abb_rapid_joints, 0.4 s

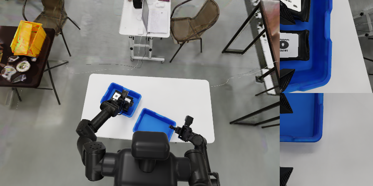R joints 18 -24 -6 -116 -86 58 -53, 281 -257 128, 29 7 -95, -33 -93 -17, 104. L joints -36 31 -54 -72 55 36 12, 523 164 78, 53 -21 -82, -36 -93 0, 89. Camera 23 33 1507, 37 2 -93, 6 -100 1
T_ROB_R: MoveAbsJ [18.1,-23.9,-6.4,-116.2,-86.2,57.9,-53.3], vmax, fine, tool0;
T_ROB_R: g_MoveTo 103.8;
T_ROB_L: MoveAbsJ [-36.1,30.9,-54.5,-72.2,54.5,36.2,11.8], vmax, fine, tool0;
T_ROB_L: g_MoveTo 89.3;

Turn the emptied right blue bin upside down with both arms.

T_ROB_L: MoveAbsJ [-36.1,31.6,-48.4,-87.0,73.0,58.1,26.2], vmax, fine, tool0;
T_ROB_L: g_MoveTo 103.8;
